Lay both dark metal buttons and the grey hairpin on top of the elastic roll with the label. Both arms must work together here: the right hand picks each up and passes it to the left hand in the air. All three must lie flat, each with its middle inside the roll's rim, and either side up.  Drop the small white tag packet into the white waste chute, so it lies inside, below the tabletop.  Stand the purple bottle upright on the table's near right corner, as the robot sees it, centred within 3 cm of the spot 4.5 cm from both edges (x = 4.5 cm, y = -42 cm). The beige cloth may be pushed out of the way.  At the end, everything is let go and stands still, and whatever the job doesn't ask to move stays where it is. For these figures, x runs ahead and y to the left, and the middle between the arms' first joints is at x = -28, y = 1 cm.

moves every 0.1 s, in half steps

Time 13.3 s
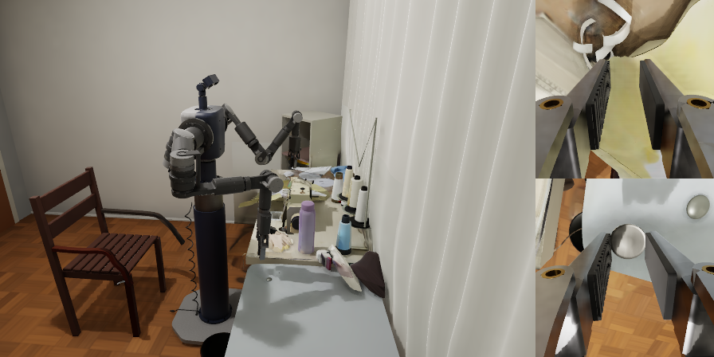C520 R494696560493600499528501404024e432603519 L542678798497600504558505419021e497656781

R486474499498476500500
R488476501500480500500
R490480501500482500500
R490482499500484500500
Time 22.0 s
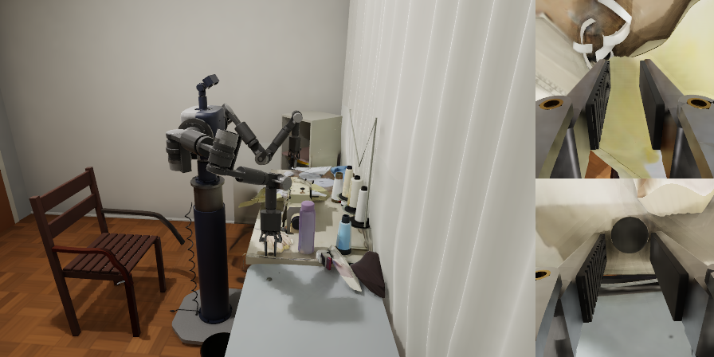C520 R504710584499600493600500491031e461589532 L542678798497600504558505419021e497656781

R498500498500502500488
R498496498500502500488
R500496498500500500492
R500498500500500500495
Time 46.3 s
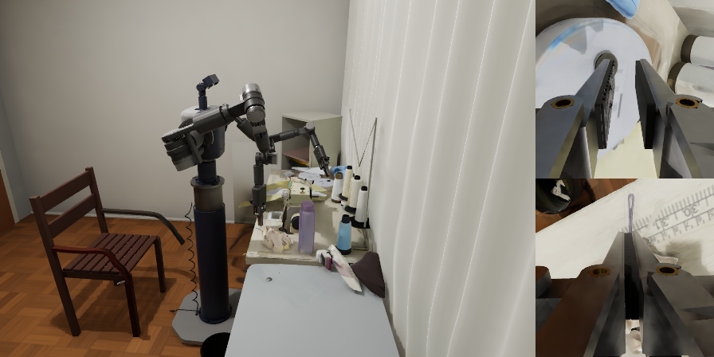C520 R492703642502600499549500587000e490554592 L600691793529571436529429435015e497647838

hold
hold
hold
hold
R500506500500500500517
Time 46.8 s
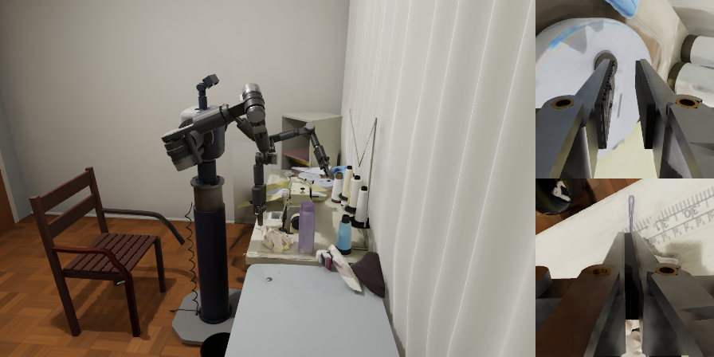C520 R492703642502600499549500587001e490554592 L600691793529571436529429435015e497647838

R500512502500502500517
R500512500500502500514
R498512502
R500512500
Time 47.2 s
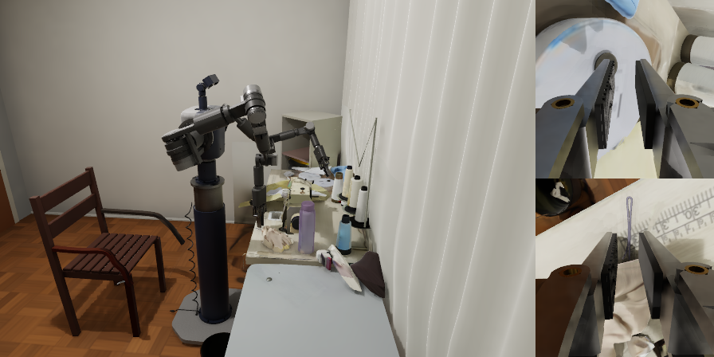C520 R492705642502600499550500587015e491555593 L600691793529571436529429435015e497647838

R500510500
R500508500
R498508500
R498508500500502500500
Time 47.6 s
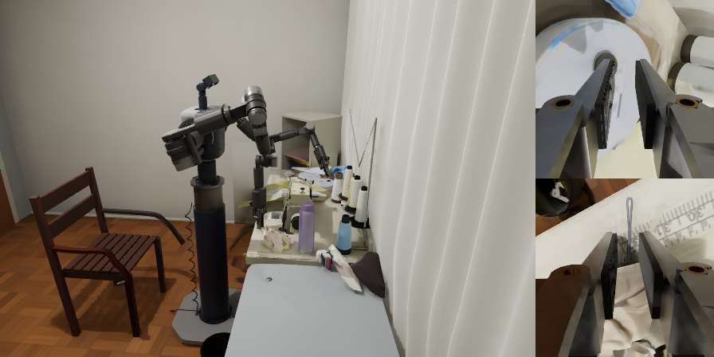C520 R492706642502600499550500586015e492557593 L600691793529571436529429435015e497647838

R500506502
R500506502
R500506500
R500506500
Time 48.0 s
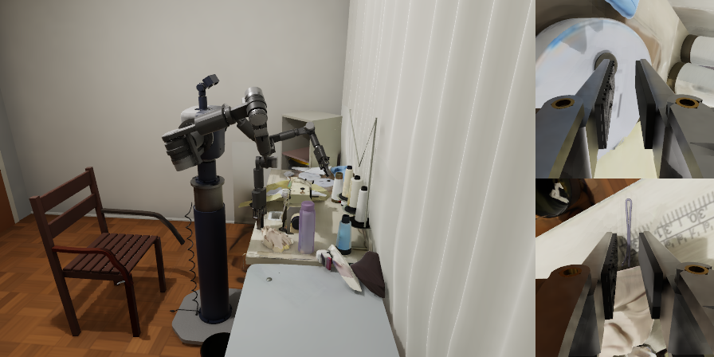C520 R492708642502600499551500586015e492557594 L600691793529571436529429435015e497647838

R500506500
R500504500
R500504500
R500506500500502500500
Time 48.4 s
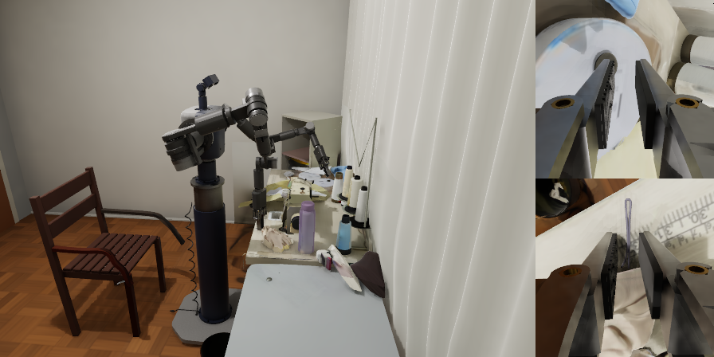C520 R492709642502600499551500586015e492558594 L600691793529571436529429435015e497647838

R500506500
R500506500
R500504502
R498504502
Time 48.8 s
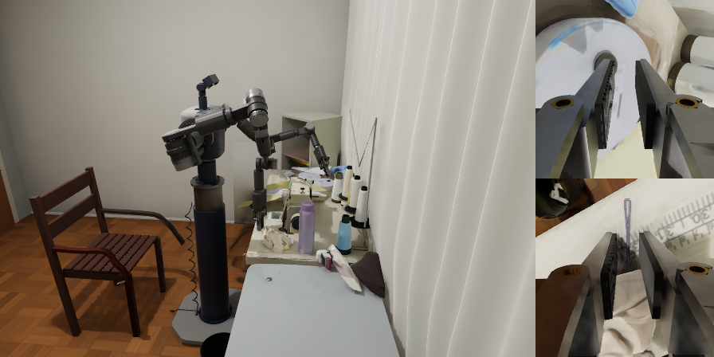C520 R492709642502600499552500586016e493559595 L600691793529571436529429435015e497647838

hold
hold
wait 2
R500502500500502500495
R500502500500502500495
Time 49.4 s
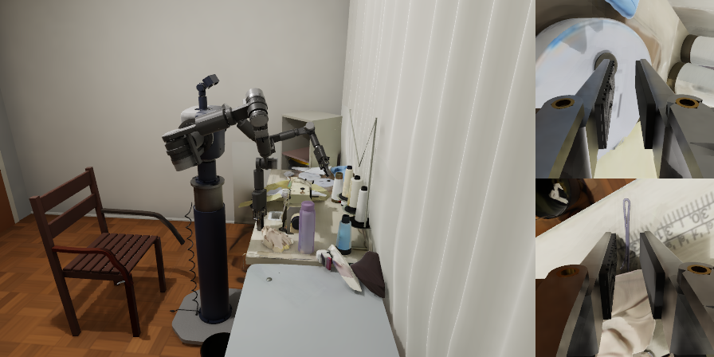C520 R492709642502600499552500585015e493559595 L600691793529571436529429435015e497647838

R500502500500500500495
R502500500500500500495
R500494498500500500495
R500498500500500500495
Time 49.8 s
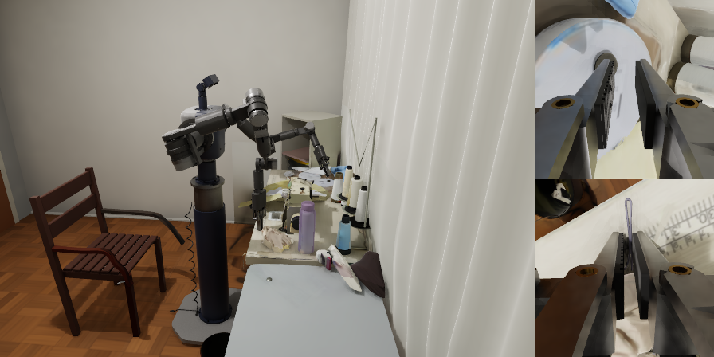C520 R491709642501600498552501586006e493559595 L600691793529571436529429435015e497647838

R500500502500500500495
R500500500500500500495
hold
hold
R500500500500500500507
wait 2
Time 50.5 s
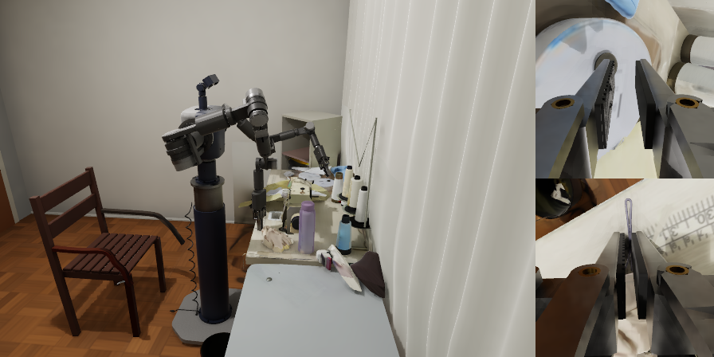C520 R491709642501600498552501586004e493559595 L600691793529571436529429435015e497647838

hold
R500500500500500500507
hold
hold
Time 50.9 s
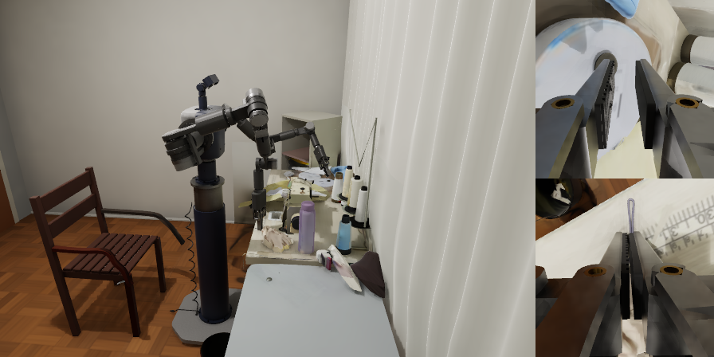C520 R491709642501600498552501586002e493559595 L600691793529571436529429435015e497647838

R502490502502500502514
R502482504505502506512
R502488504504502504509
R504496502
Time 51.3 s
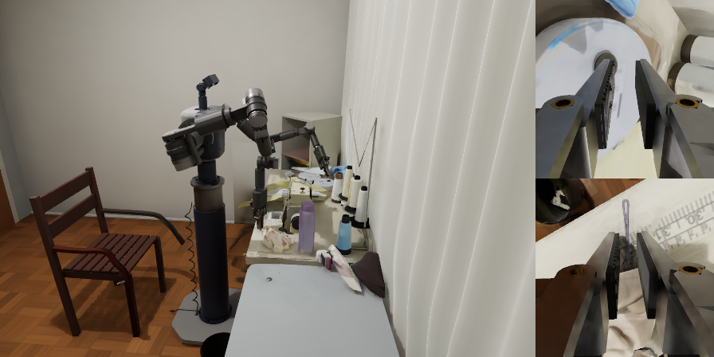C520 R492707643499600501552500585012e492559591 L600691793529571436529429435015e497647838

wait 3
R500502500
R500504500
R500504498
R500506498
R500506500
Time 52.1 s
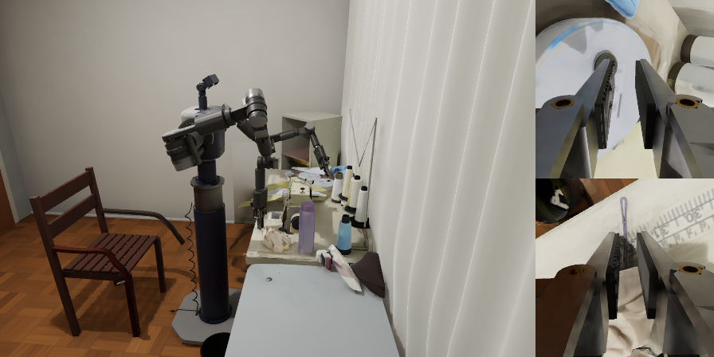C520 R492708643499600501552500585012e492559591 L600691793529571436529429435015e497647838

R500506500
R500506500
R500506498
R500504498
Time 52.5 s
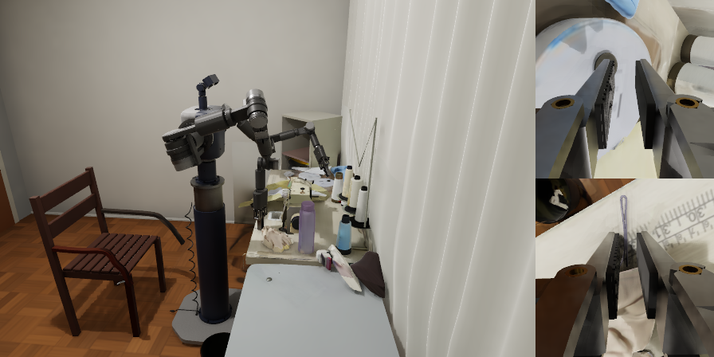C520 R492708642499600501552500585012e492560591 L600691793529571436529429435015e497647838

R500504500
R500506500
R500506498
hold
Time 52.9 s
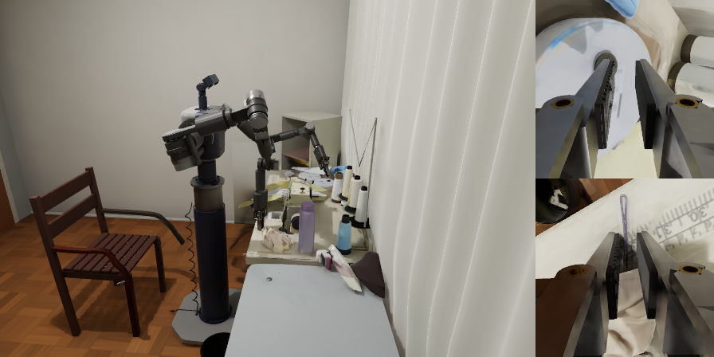C520 R492709642499600501552499585012e493560591 L600691793529571436529429435015e497647838

hold
hold
hold
R498502500
R498504500
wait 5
R500502498500500500495
R500502498500500500495
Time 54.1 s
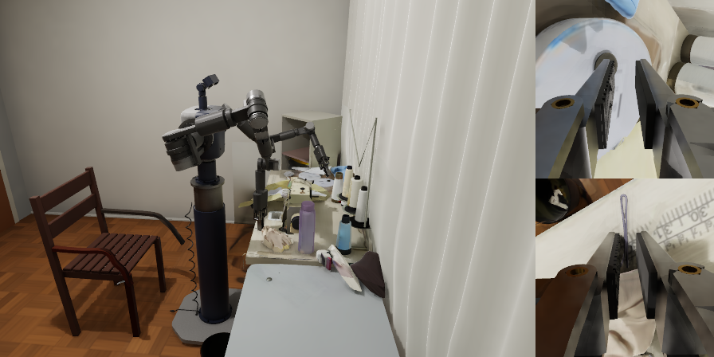C520 R492709642500600501552500585008e493560591 L600691793529571436529429435015e497647838

hold
R500502498
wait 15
R496496504
R493494509
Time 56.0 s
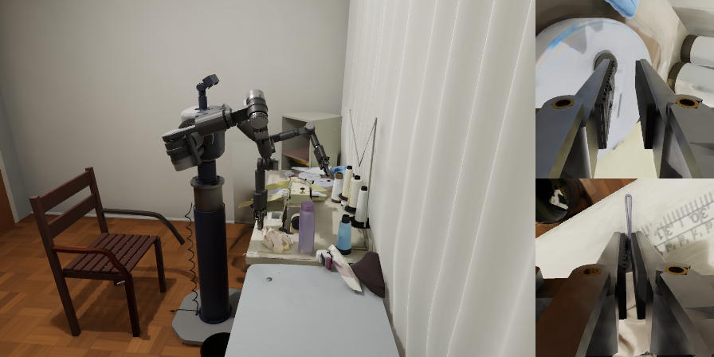C520 R492709642499600501552500585004e493560591 L600691793529571436529429435015e497647838

R493496509
R496498504
R498498504
R498498504
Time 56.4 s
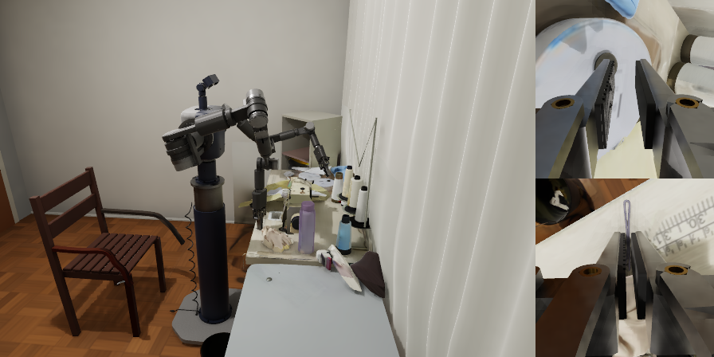C520 R491709643500600501552500585004e493559592 L600691793529571436529429435015e497647838

R498498504
R498498504
R496498504
R496498504
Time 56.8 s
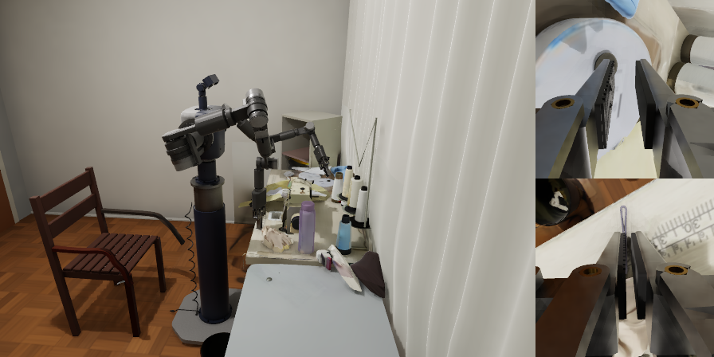C520 R491708644499600501553500585004e493559593 L600691793529571436529429435015e497647838

R498498504
hold
hold
hold
hold
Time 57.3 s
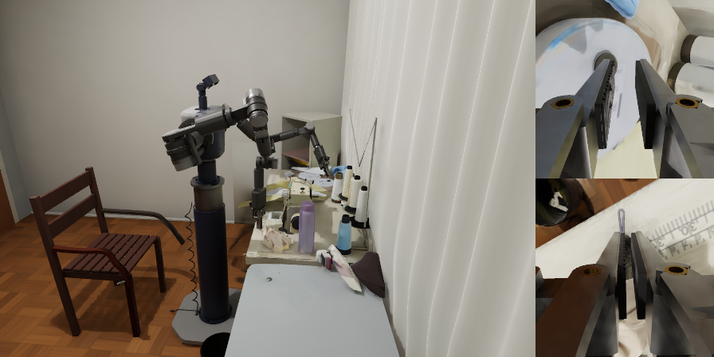C520 R491708645500600501552499585004e493559593 L600691793529571436529429435015e497647838

R500500496500500500512
R501498494500500500512
R501498492500500500509
R501500492
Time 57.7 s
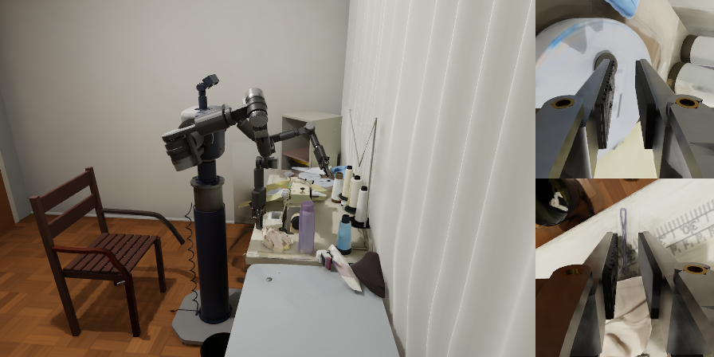C520 R490708644499600501552499585014e492559593 L600691793529571436529429435015e497647838

R501500494
R500498496
R500502496
R500504498
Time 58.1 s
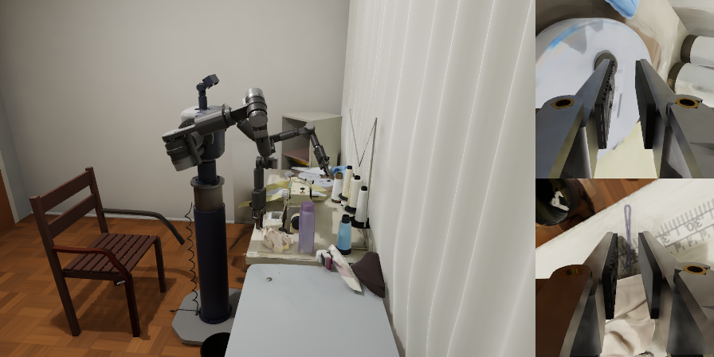C520 R491708643500600501552499585014e492559592 L600691793529571436529429435015e497647838

R500504500
R500504500
R500506500
R500504500
R500504500
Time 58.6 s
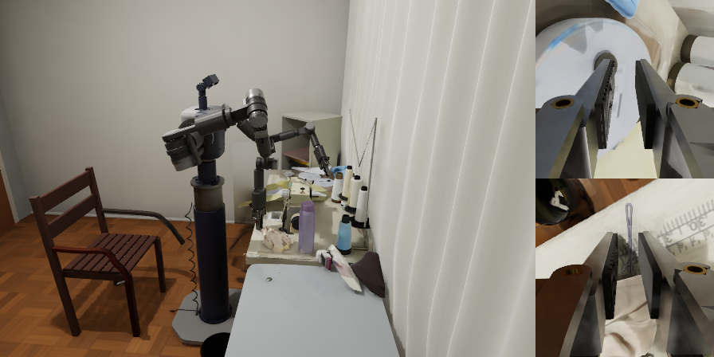C520 R491708643500600501552499585014e492559592 L600691793529571436529429435015e497647838

R500506498
R498506500
R498506500
hold
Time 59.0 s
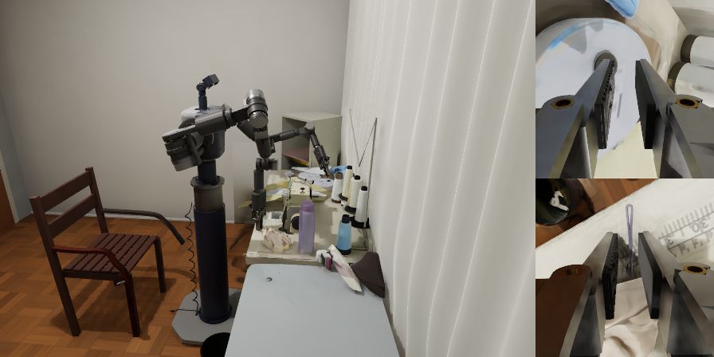C520 R490709643500600501552499585014e493560592 L600691793529571436529429435015e497647838

hold
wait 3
R500502500500500500495
R500502500500500500495
R500500500500500500495
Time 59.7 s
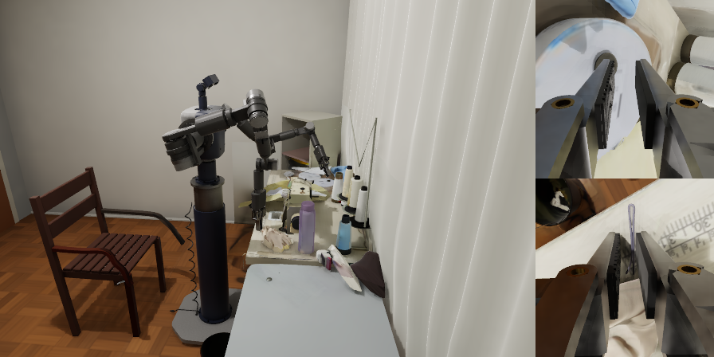C520 R490709643499600501553500585011e493560592 L600691793529571436529429435015e497647838

R500500500500500500495
R500496498
hold
hold
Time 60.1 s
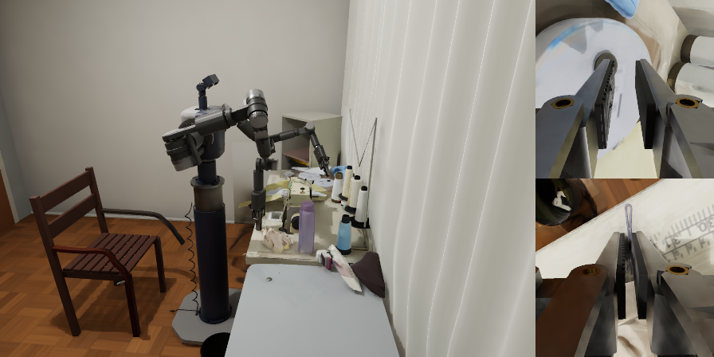C520 R490709642499600500553500585005e493560592 L600691793529571436529429435015e497647838

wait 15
R497500508500490500500
R495500515500482500500
R495500515500480500500
R495500515500482500500
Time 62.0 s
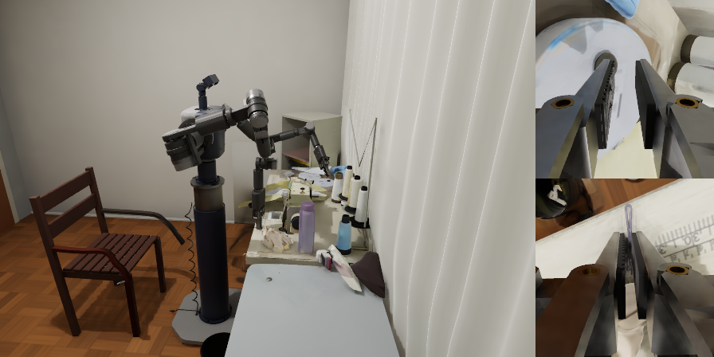C520 R490709645500600501542499591005e493560594 L600691793529571436529429435015e497647838

R493500513500484500500
R495500513500484500500
R497500510500488500500
R497502508500490500500
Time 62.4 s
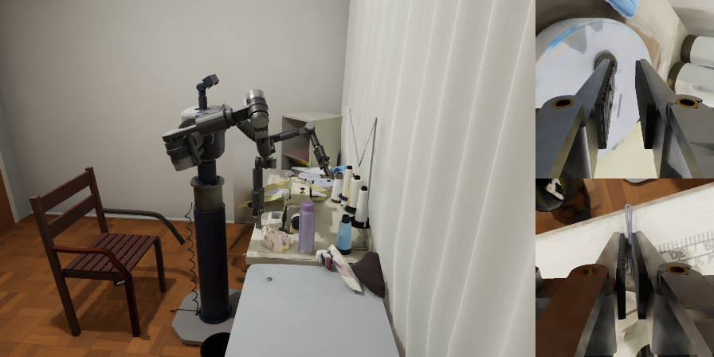C520 R489709647500600501533499595005e493560595 L600691793529571436529429435015e497647838

R495502509498490500500
R495500509498490500500
R497500508500490500500e502508498
R499500506500492500500e503508494
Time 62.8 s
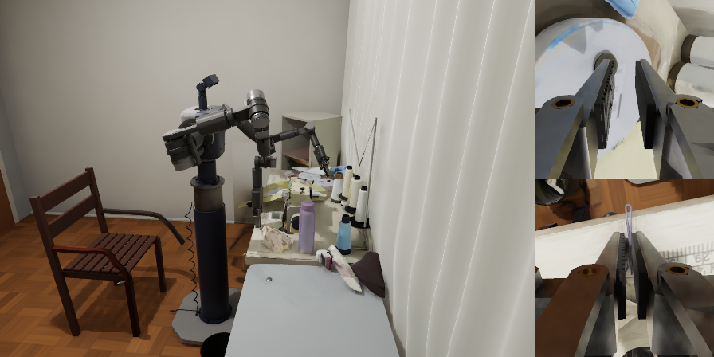C520 R488709649500600500525500597005e494561597 L600691793529571436529429435015e497647838

R497500506500492502500
R496500504500494500500
R496500504500496500500
R498500504500494500500
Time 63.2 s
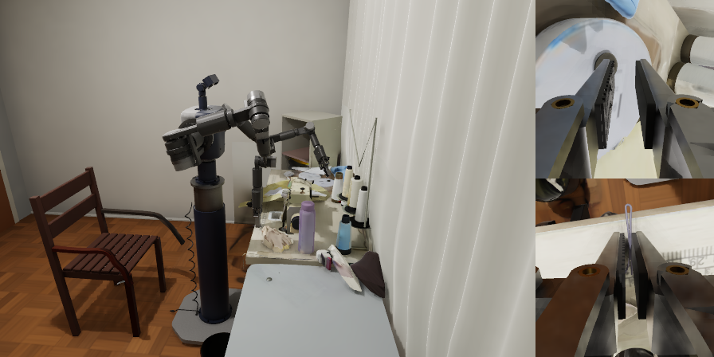C520 R488709650500600500521500598005e494562597 L600691793529571436529429435015e497647838

R498500504
R498500504500496500500
R498500504500494500500
R498500504500494500500
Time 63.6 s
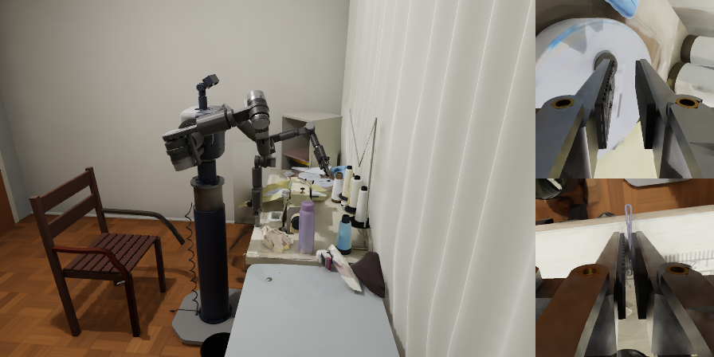C520 R488709651500600501517499598005e494562597 L600691793529571436529429435015e497647838

R498500504500494500500
R496500504500494500500e503510494
R496502504500494500500e503512494
R497502506500494502500
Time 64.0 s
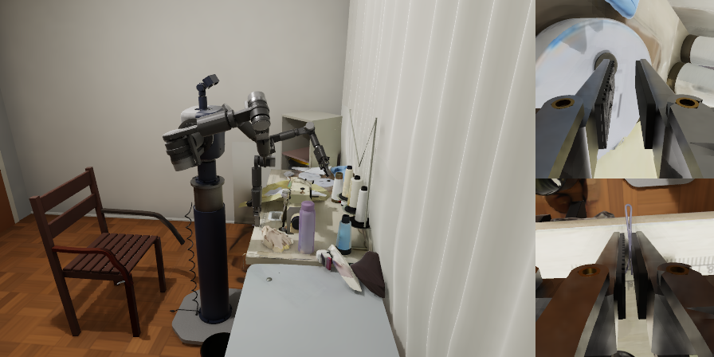C520 R488709652500600500512500599005e495564597 L600691793529571436529429435015e497647838

hold
hold
hold
hold
R504498502
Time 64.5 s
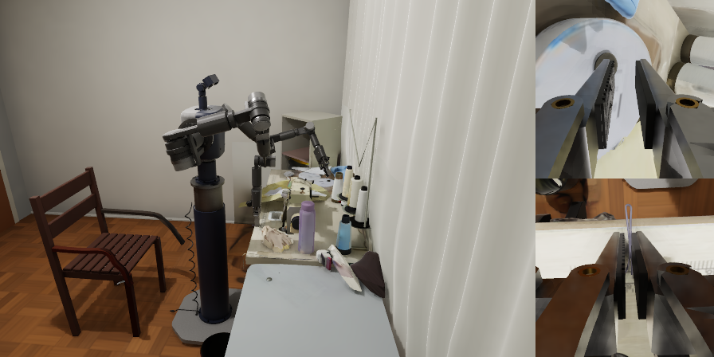C520 R488709652499600500511500599005e495564597 L600691793529571436529429435015e497647838

R508496503
R508496503
R508498503
R508498503
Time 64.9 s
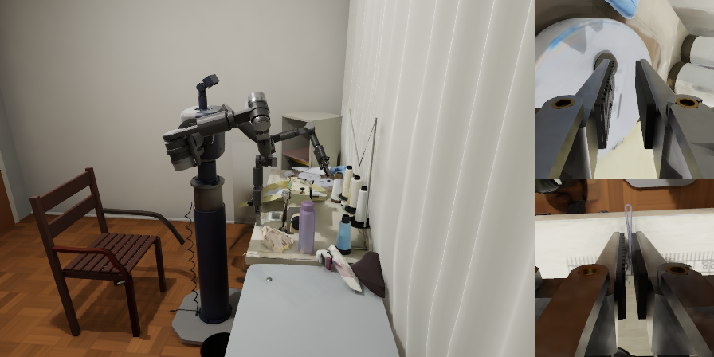C520 R489708653499600500511500599005e495564597 L600691793529571436529429435015e497647838

R506498501
R506498501
R506498503
R504498504
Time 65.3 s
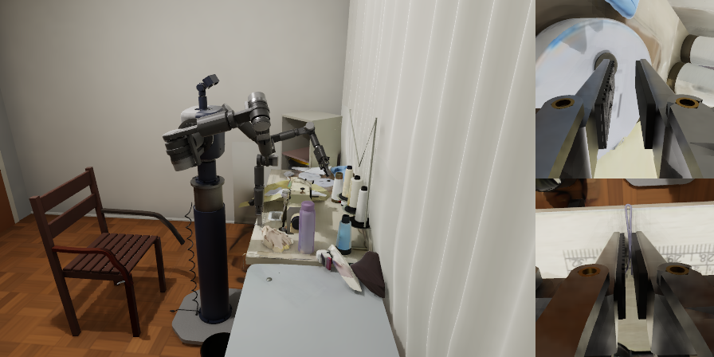C520 R491708653499600500511500599005e495564597 L600691793529571436529429435015e497647838

R504498502
R504498502
R504498502
R504498502
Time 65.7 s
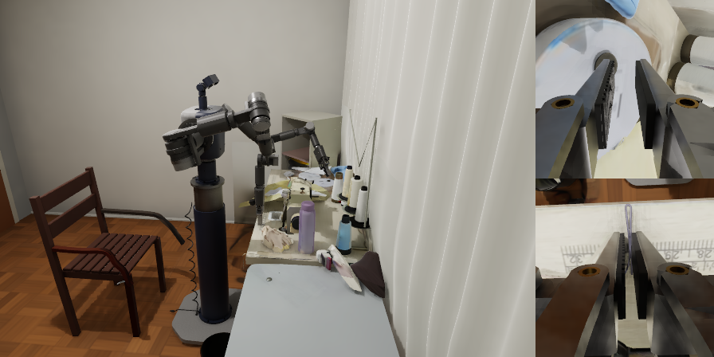C520 R491708653499600500511500599005e495564596 L600691793529571436529429435015e497647838

R504498502
R504498502
R504498502
R504498504
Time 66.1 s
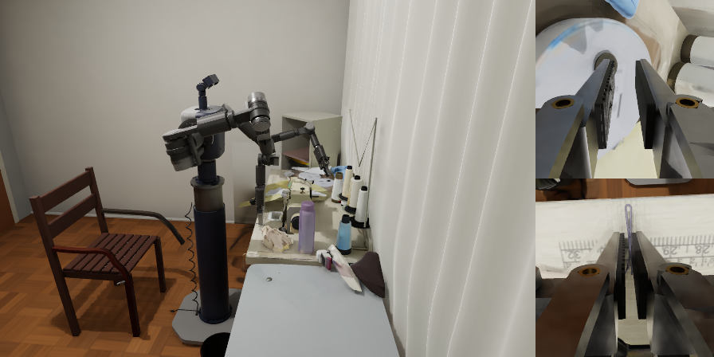C520 R492707654499600500511500599005e495564596 L600691793529571436529429435015e497647838

R506498503
R504498502e501508492
R502500502e501508492
hold
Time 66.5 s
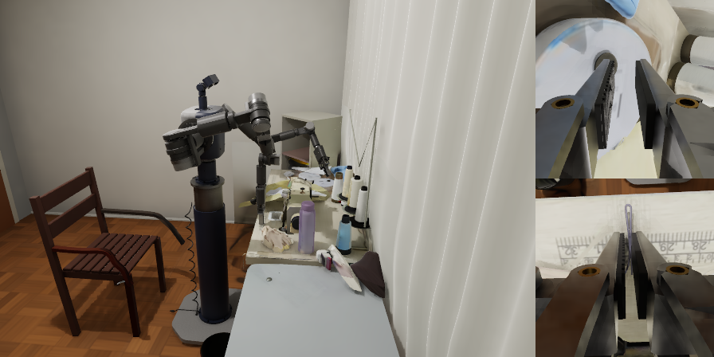C520 R493707654499600500511500599005e495565595 L600691793529571436529429435015e497647838

hold
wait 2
R500488502500502500500
R501476506500504500500
R503472508500506500500
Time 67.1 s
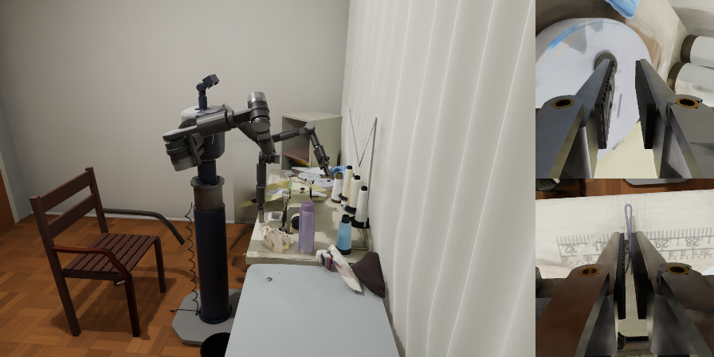C520 R493704655499600500513500599005e495564595 L600691793529571436529429435015e497647838

R503472510500516498500
R503472512502526498500
R503480508500520500500
R503480508500522500500
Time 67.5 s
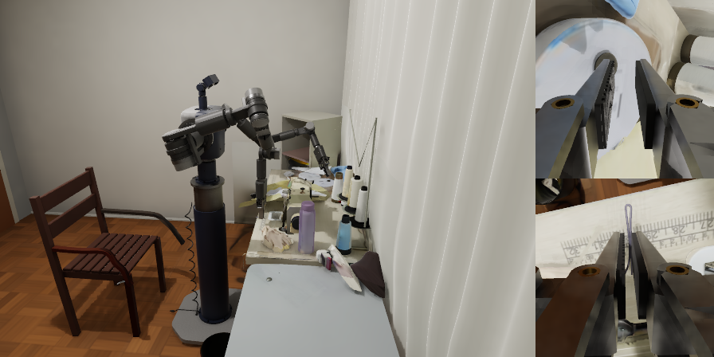C520 R493700656499600501529500596005e493560596 L600691793529571436529429435015e497647838

R501476512500528500500
R503480510500520500500
R503484510500516498500
R503484508500518498500
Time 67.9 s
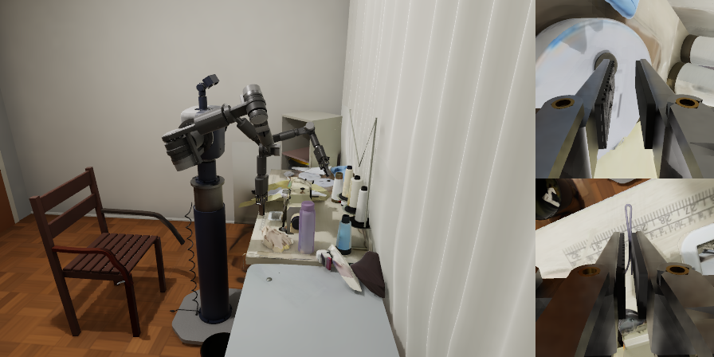C520 R494696658500600501545500589005e492557597 L600691793529571436529429435015e497647838

R503488506500510500500
R502496502
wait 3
R500498502e500498500
R503494506502506500500e498498500
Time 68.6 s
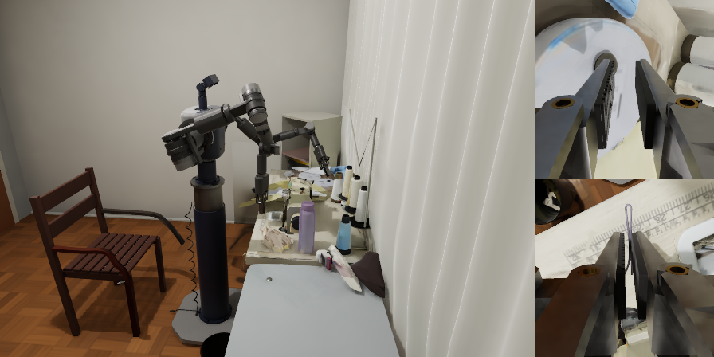C520 R493695659499600501548500588005e492556597 L600691793529571436529429435015e497647838

R505490514502512498500e498496500
R510486519504518498500e498496502
R513480527506522497500e496494500
R515474529506528495500e496492502
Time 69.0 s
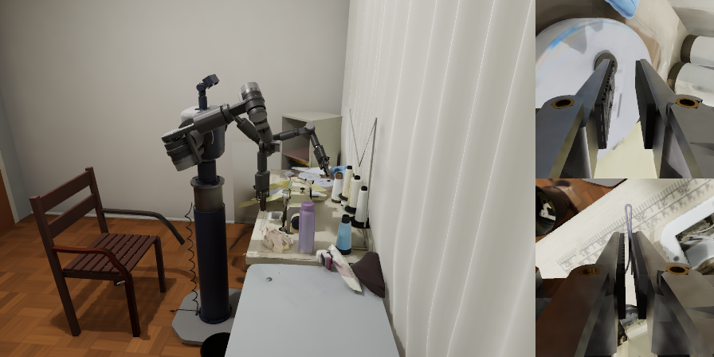C520 R495691664501600504561496579005e491555598 L600691793529571436529429435015e497647838

R516470537508532495500e496492502
R516466541508534497500e494490503
R516462543510538497500e494490503
R519458546512542497500e494488503
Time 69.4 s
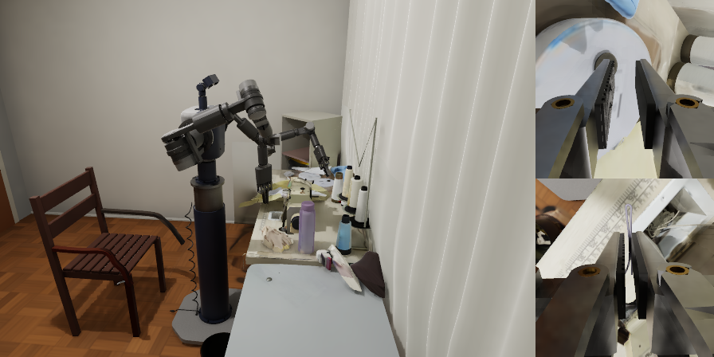C520 R499684672505599509581490558005e490553598 L600691793529571436529429435015e497647838

R519456546512542499500e492488503
R519454548512544499500e492488505
R519450550514546499500e492486505
R517448551514544501500e492486503
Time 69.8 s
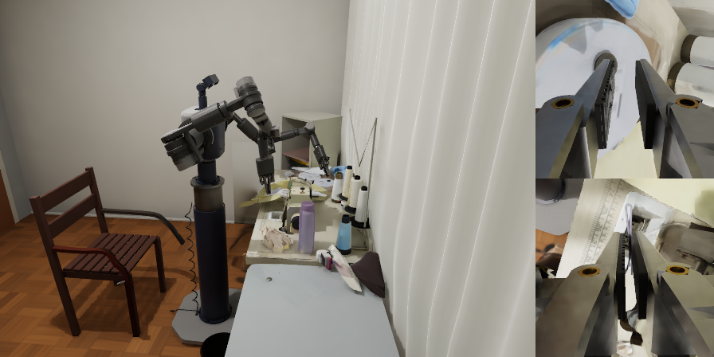C520 R502675682510598516596486526005e489550599 L600691793529571436529429435015e497647838

R515446549514544501500e492486503
R515446549516546502500e492486501
R513446547516544502500e492486501
R510446543516542502500e492486501
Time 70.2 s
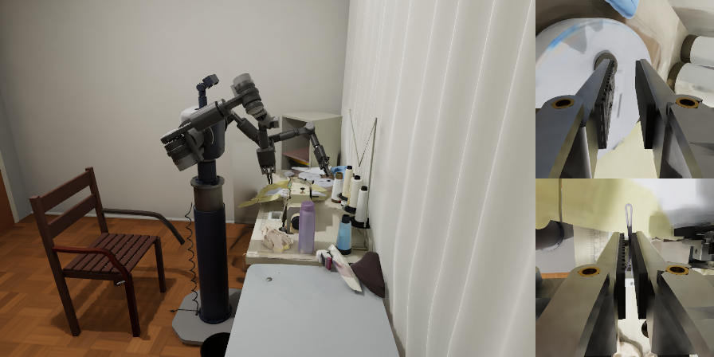C520 R505664692514596523599488490005e487548599 L600691793529571436529429435015e497647838

R508448541517538504500e492486503
R508450537515536505500e492488503
R508454535513534505500e494490505
R505458532513530505500e494490503
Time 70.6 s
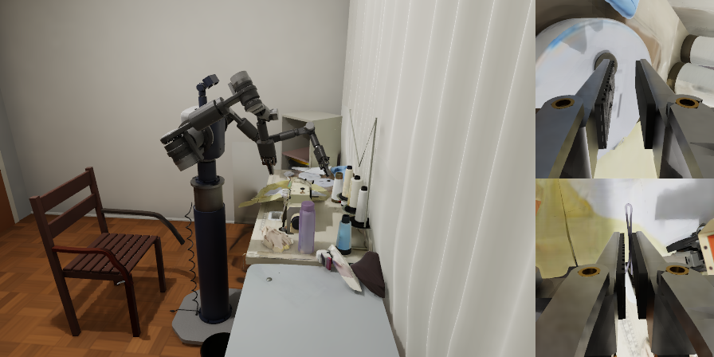C520 R507654700518594528592494462005e486546600 L600691793529571436529429435015e497647838

R503462528513526505500e494490501
R502466524510522503500e494492501
R502474518508518503500e496494502
R501480514506512501500e496496500
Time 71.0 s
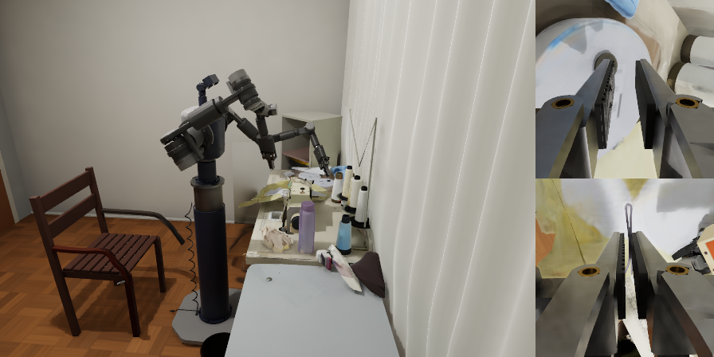C520 R507648704520593532586499448005e485544600 L600691793529571436529429435015e497647838

R501488506502506502500e498498502
R500496504e500498502
hold
hold
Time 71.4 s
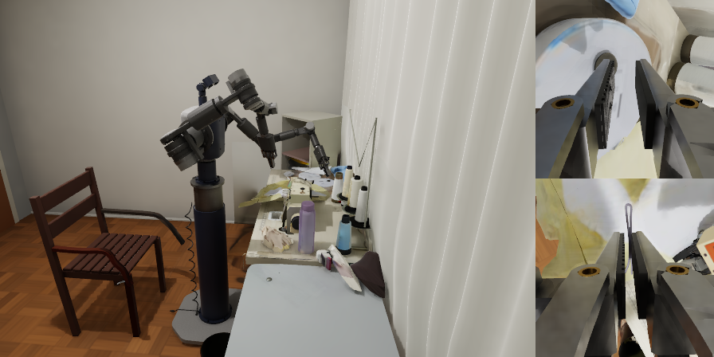C520 R507647705520593532584501446005e485544600 L600691793529571436529429435015e497647838

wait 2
L491490473496506500500e502502496
L466462399488520499500e504508483
L423424311478538498500e505516467
L365394250472556497500e507522453
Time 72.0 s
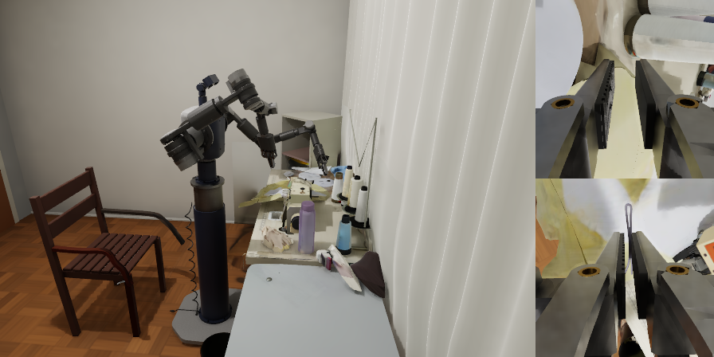C520 R507647705520593532584501446005e485544600 L588678766516562423516422440015e498649834

L302376232468570497500e506526443
L368426344480544500500e504516463
L344424367482546500500e504514461
L261390345476568502500e505518451
